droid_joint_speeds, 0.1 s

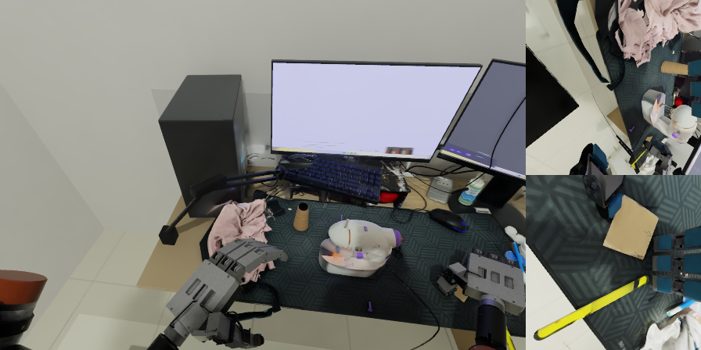R joints 102 -62 23 78 -60 -89 -70, 457 -554 20, -4 -11 -99, -35 93 -9, 69, tips -100 -54 143, -119 -140 144, -90 -154 141, -64 -172 138. L joints -121 -86 13 105 70 -70 72, 344 23 155, 0 -42 -91, 99 -10 5, 145, tips -105 36 147, -158 206 126, -127 222 126, -95 235 127. Torso joints 525. Base. Camera 128 1 744, 75 1 -66, 0 -100 -1

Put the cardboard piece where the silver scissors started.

[0.00, 0.00, 0.00, 0.00, 0.00, 0.00, 0.02, 0.41, 0.000, 0.000, 0.000, 0.000, 0.000, 0.000, 0.000, 0.000, 0.000, 0.000, 0.000, 0.000, 0.00, 0.00, 0.00, 0.00, 0.00, 0.00, 0.00, 0.00, 0.000, 0.000, 0.000, 0.000, 0.000, 0.000, 0.000, 0.000, 0.000, 0.000, 0.000, 0.000, 0.000, 0.000, 0.000, 0.00]
